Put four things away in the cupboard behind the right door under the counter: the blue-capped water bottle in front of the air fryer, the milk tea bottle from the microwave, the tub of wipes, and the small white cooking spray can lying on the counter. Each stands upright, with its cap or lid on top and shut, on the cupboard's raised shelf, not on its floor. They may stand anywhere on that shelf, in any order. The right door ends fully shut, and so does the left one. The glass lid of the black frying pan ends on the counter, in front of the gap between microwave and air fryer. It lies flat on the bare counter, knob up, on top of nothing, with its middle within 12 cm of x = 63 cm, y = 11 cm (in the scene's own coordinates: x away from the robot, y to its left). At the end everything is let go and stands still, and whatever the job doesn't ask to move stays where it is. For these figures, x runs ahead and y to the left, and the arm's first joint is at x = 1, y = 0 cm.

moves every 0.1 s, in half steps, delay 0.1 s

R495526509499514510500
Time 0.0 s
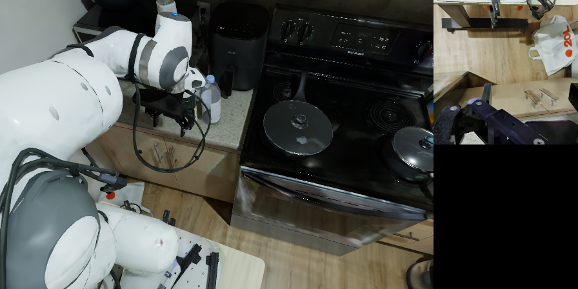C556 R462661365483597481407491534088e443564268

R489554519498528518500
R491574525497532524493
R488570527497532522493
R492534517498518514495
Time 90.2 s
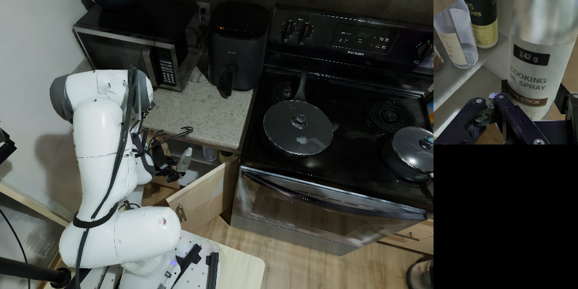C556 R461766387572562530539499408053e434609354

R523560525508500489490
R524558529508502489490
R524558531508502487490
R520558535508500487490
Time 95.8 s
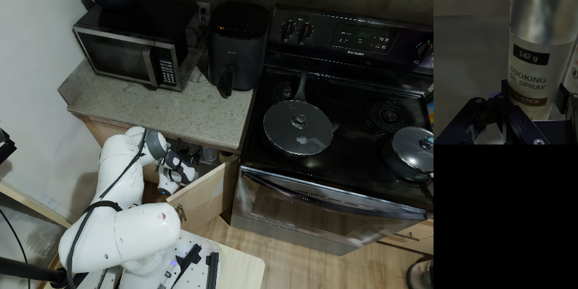C556 R467808445535529589593500463053e432675356

R500504498
R500504498
R500504498
R500504498
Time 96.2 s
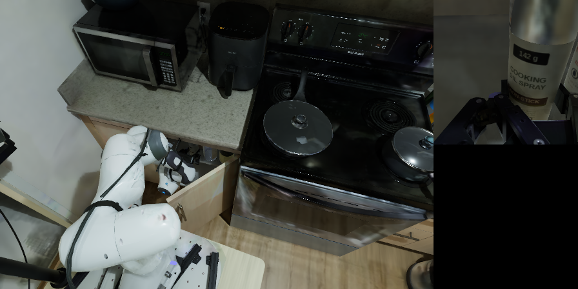C556 R467808445535529589593500463053e433675357

R500504498
R500504498
R500504498
R500504498
R500504498
R500504498
R500504498498500502514
R500504498498500502510
R500504498500500502510
hold
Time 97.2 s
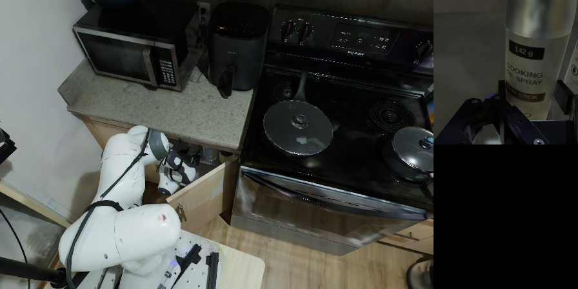C556 R468808444535530589593500463064e433675357

hold
hold
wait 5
R491492475487506504500
R481486449477510509500
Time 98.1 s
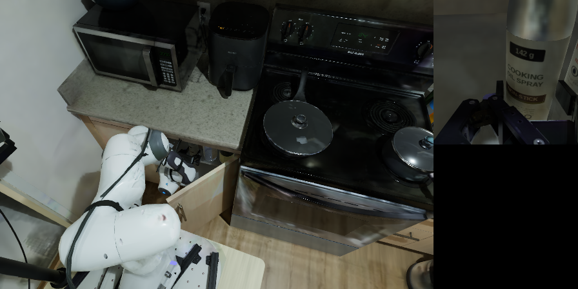C556 R467809443535532588593501462064e433671358

R481462443475514509500
R492450451481514508500
R508440439487520506500
R516428427490526503500
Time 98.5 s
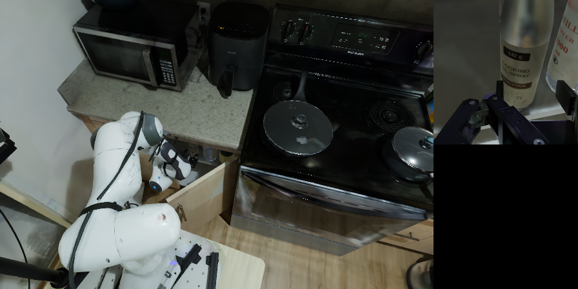C556 R466800432542547578588501452064e430655361

R518434426496524497500
R514456437503518496500
R513480451504512497500
R511488461504510497489
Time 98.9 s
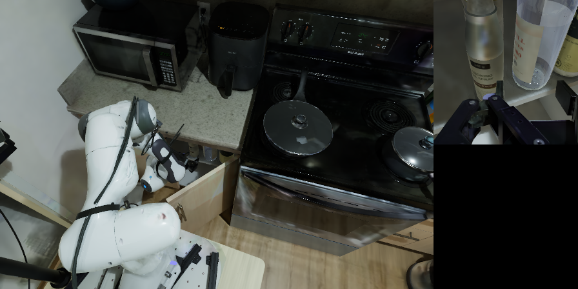C556 R469791419553547571580499440064e428643361

R510486469504508497489
R510492469504508497493
R506494473504506497500
R505494480504504497500
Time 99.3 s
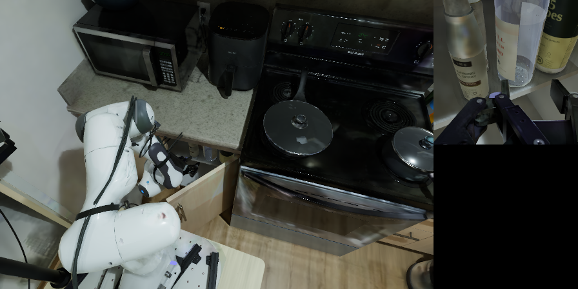C556 R471789414558544569577500436052e427643361

R504496482502504498500
R504496482502504498500
R504496484
R504496482503504496500
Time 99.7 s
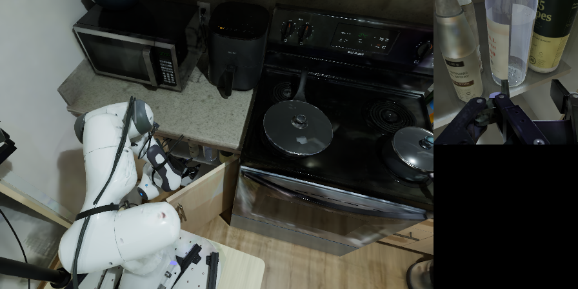C556 R472789411559542569576500435052e426643361

R502496486
R499498494
R501498496
R503498496
